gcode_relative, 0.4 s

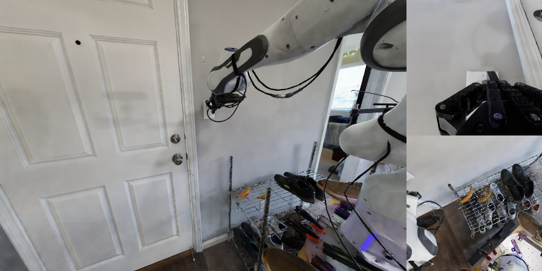R 674 110 444, 63 -19 -76, 26 97 -3, 0. Camera 52 611 516, 80 -54 -27, -57 -82 -4

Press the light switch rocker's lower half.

G91 G1 X0.6 Y-0.7 Z0.7 A0.1 B-0.5 C-0.4 S0.1
